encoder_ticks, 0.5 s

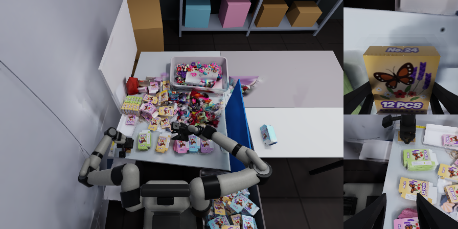R joints -72 73 -71 -128 51 16 -44, 347 -28 301, 0 76 -65, 100 1 1, 37. L joints -17 64 -20 -105 -70 -73 -49, 374 313 41, 2 1 -100, 3 100 1, 64. Camera -86 -30 1300, 50 1 -86, 1 -100 -1
1224,2874,1239,595,2624,2227,1542,37,1855,2775,1816,854,1253,1219,1492,64

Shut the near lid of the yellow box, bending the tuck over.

1224,2874,1239,595,2624,2227,1542,36,1873,2744,1817,874,1188,1222,1537,53
